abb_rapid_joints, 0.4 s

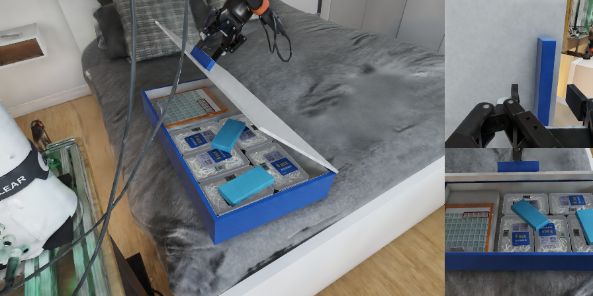R joints 21 46 1 -78 16 79 -74, 457 269 374, -75 0 -66, -66 -7 75, 56. Camera 216 -453 682, 24 72 -65, 91 -40 -11
MoveAbsJ [20.9,46.2,1.0,-77.5,15.5,78.7,-74.3], vmax, fine, tool0;
g_MoveTo 56.2;

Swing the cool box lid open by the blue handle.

MoveAbsJ [22.1,38.9,0.2,-81.2,13.6,81.8,-73.8], vmax, fine, tool0;
